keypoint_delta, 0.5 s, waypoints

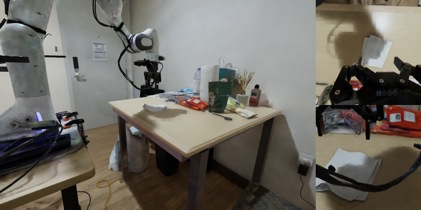R -34 142 960, 0 100 0, -58 0 81, 88. Camera 288, 0 26 97, 100 0 0

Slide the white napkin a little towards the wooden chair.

R496498494496499501501500494
